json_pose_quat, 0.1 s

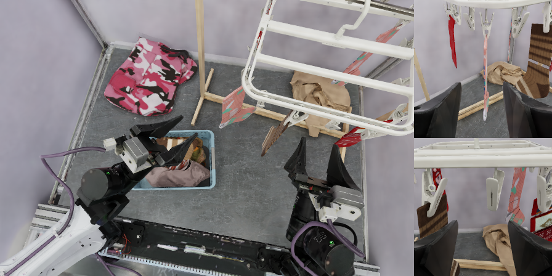R 301 -215 405, 94 -8 34, -10 -99 5, 61. L 302 76 382, 73 -61 31, -65 -76 0, 48. Camera 149 0 858, 28 5 -96, 17 -99 0
{"right": {"position": [0.301, -0.215, 0.405], "rotation": [0.056, 0.574, -0.009, 0.817], "gripper": 0.061}, "left": {"position": [0.302, 0.076, 0.382], "rotation": [0.279, 0.553, -0.201, 0.759], "gripper": 0.048}}

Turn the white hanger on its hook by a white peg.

{"right": {"position": [0.333, -0.226, 0.419], "rotation": [0.104, 0.555, -0.065, 0.822], "gripper": 0.062}, "left": {"position": [0.302, 0.077, 0.383]}}
